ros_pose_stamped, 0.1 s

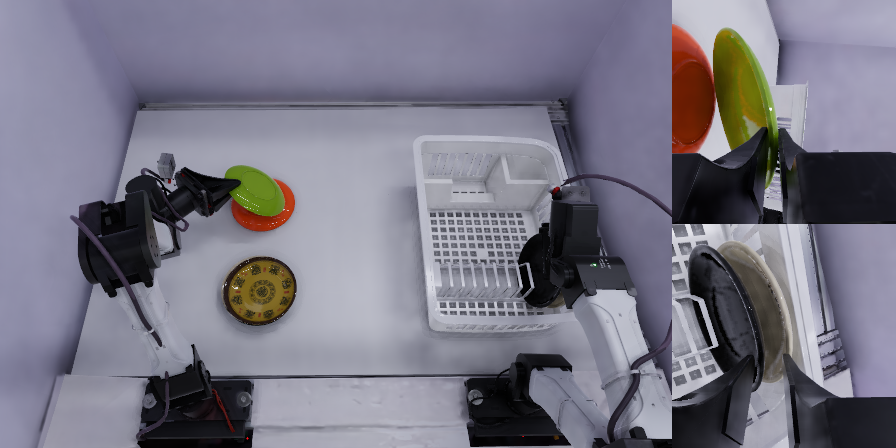R 209 -386 167, 54 -45 -71, -22 -89 40, 26. L 433 266 112, 73 -67 -14, 10 -9 99, 6. Camera -161 48 968, 50 -1 -87, -1 -100 0
right_pose: {position: {x: 0.2087, y: -0.3857, z: 0.1674}, orientation: {x: 0.923, y: -0.042, z: 0.305, w: 0.230}}
right_gripper: {position: 0.0255}
left_pose: {position: {x: 0.4333, y: 0.2657, z: 0.1120}, orientation: {x: 0.690, y: 0.304, z: 0.267, w: 0.601}}
left_gripper: {position: 0.0065}

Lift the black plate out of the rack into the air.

right_pose: {position: {x: 0.2207, y: -0.3826, z: 0.1549}, orientation: {x: 0.922, y: -0.022, z: 0.320, w: 0.215}}
right_gripper: {position: 0.0150}
left_pose: {position: {x: 0.4342, y: 0.2666, z: 0.1116}, orientation: {x: 0.686, y: 0.289, z: 0.284, w: 0.604}}
left_gripper: {position: 0.0187}
